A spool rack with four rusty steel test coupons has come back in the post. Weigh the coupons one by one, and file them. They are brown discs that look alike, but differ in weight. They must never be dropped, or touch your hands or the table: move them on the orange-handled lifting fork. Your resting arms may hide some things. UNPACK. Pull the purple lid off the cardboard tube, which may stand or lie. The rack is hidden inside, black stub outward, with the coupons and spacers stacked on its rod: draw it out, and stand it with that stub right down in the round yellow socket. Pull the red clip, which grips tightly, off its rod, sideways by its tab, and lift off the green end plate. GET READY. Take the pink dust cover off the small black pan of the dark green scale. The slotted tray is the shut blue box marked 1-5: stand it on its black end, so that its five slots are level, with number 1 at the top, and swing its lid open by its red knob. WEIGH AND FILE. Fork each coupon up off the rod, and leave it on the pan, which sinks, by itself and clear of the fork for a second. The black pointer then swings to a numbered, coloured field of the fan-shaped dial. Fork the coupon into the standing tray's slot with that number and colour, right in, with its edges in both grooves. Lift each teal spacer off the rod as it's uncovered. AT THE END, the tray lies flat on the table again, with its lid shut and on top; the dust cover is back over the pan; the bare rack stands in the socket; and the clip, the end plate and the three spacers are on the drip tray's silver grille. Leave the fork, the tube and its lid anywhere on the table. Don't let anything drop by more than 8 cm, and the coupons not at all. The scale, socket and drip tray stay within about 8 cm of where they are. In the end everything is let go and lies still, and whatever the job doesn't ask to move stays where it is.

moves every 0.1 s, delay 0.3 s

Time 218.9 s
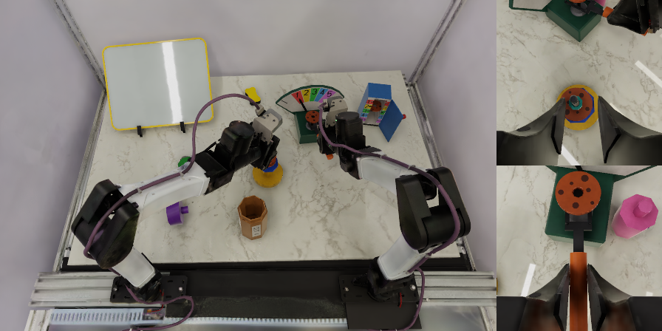C560 R552719404478554581597501525018 L512698382561544566573500432035

L496506506
L496506505
L496507505
L497507505
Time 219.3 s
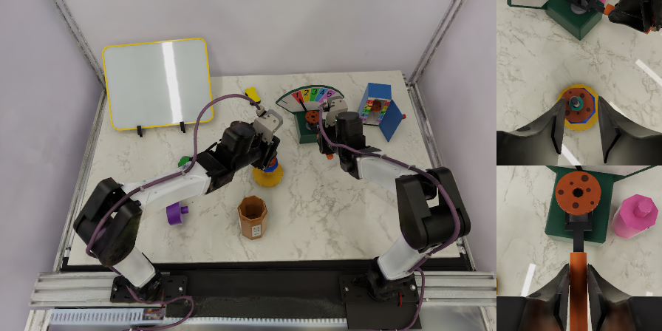C560 R552719404478554581597501525018 L512700382561545566573500432035

L497507504
L498505502
L499502500
hold
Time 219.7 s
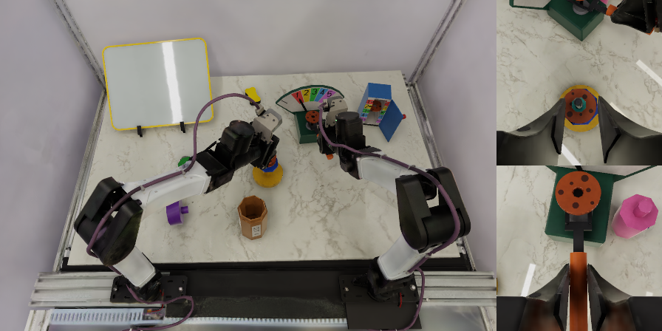C560 R552719404478554581597501525018 L512700383560545566574501432035

hold
L500504500499499501500
L500508500
L500512500498499502500
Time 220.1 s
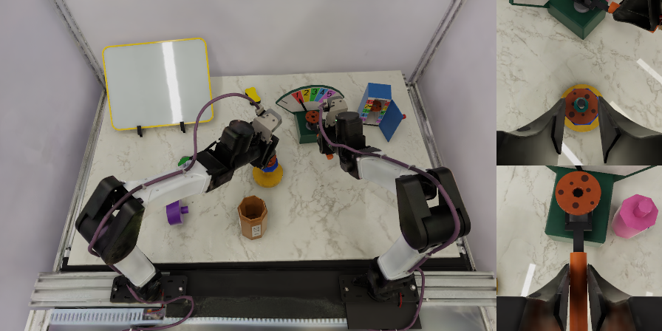C560 R552719404478554581597501525018 L512701384560546565573501432035

L500515500497499502500
L499516500497499503500
L499515500497499503500
L499511499498499502500
L499507499
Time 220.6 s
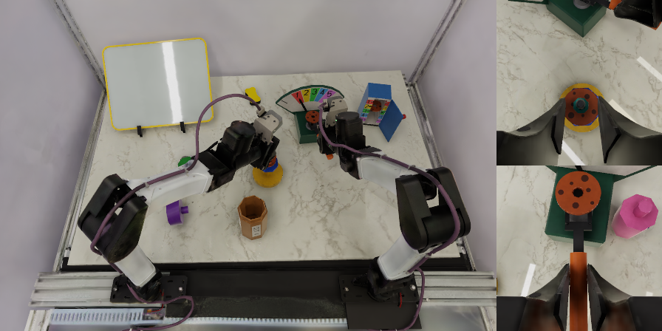C560 R552719404478554581597501525018 L512704384560547565573501432035

R500498500 L499504499
R500495500501500500490 L499503499
R500489501503500501490 L499504499
R500485501504500501490 L499503499
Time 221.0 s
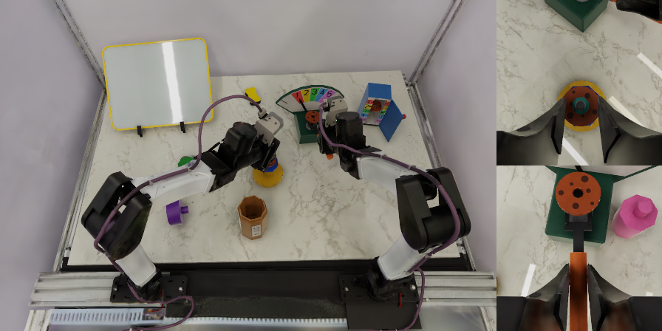C560 R552719404478554581597501525018 L512706384559549564573501432035

R500481500505500501490 L499503499
R499480500505500501490 L499503499
R505480497504502501490 L499503499
R512481495503503501490 L499503499
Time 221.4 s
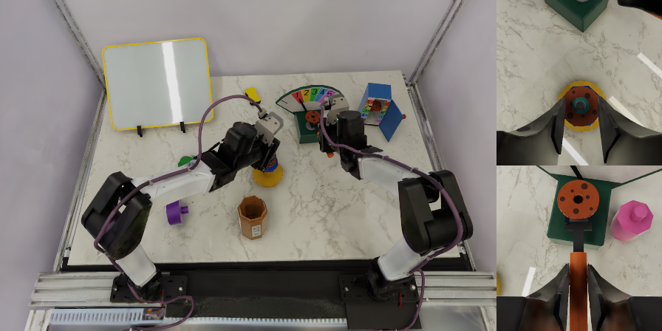C560 R552715404478551583597501525018 L512706384559549564573501432035

R526489492501507501490 L499503499
R539498489498510500490 L499503499
R544508487495512500490 L499502499
R546517484492512500490
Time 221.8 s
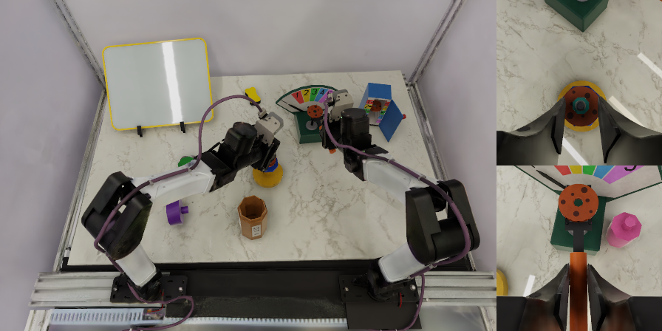C560 R553708404478546586597500524018 L512706384559549564573501432035

R545520482492512500490
R543520482492512500490
R544518482493512501490
R543516483493512501490
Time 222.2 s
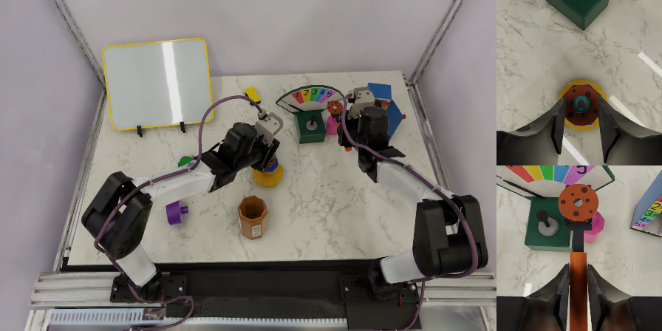C560 R569704402490546588599500511018 L512707384558550564573501432035

R543515484493512501490
R538514489494510501490
R532514495495509501490
R526513499496507501490
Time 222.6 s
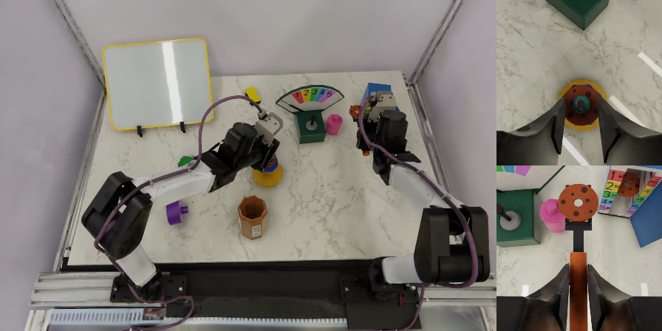C560 R583705398502548588600500497018 L512707384558550564573501432035

R521511501497505501490
R514510502497503501490
R508510507497502501490
R503509511497500501490
